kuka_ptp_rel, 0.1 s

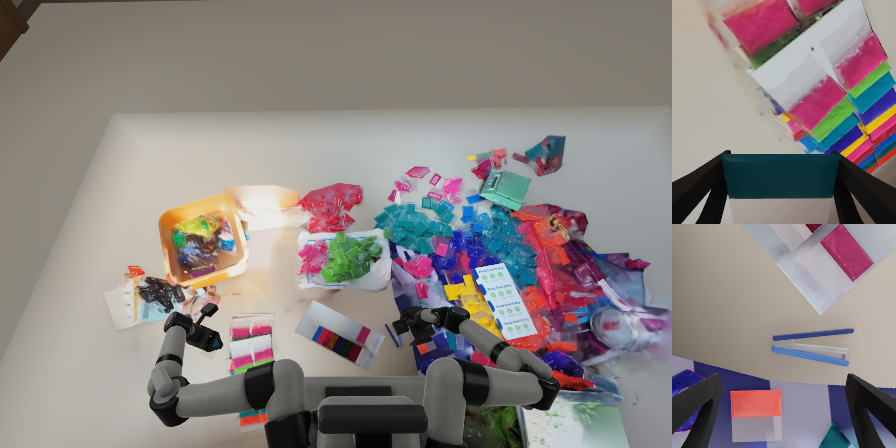R joints -21 65 -48 -109 -14 -1 -58, 345 -179 123, -11 38 -92, 94 35 4, 78. L joints -10 78 -23 -84 32 39 -61, 312 483 130, -2 -37 -93, -38 -85 35, 61. Camera -89 49 1465, 55 1 -83, 0 -100 -2

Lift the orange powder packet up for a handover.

R: PTP_REL {A1 0.14, A2 0.20, A3 -0.85, A4 0.03, A5 -2.84, A6 1.48, A7 0.65}
R: GRIP(78.9)
L: PTP_REL {A1 0.32, A2 -1.36, A3 0.42, A4 1.57, A5 -3.10, A6 -1.06, A7 0.99}
L: GRIP(57.0)
